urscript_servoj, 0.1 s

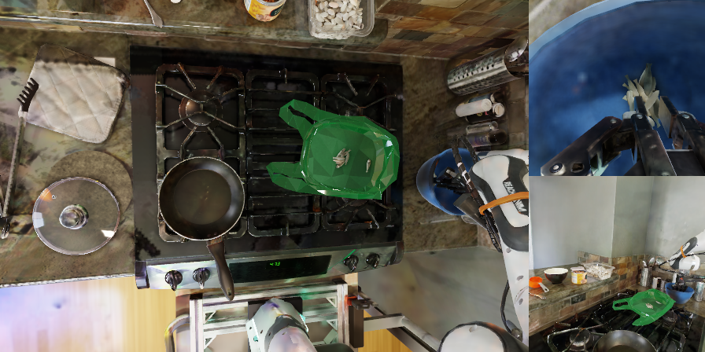R joints -40 30 -10 -104 8 133 -22, 420 -498 41, 0 0 -100, 56 83 0, 20. Camera 452 209 770, -1 -21 -98, 0 -98 21
servoj([-0.7062, 0.5168, -0.1809, -1.8121, 0.1456, 2.3232, -0.3835])
rq_move(198)

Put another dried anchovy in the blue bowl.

servoj([-0.7030, 0.5035, -0.1845, -1.8112, 0.1385, 2.3050, -0.3792])
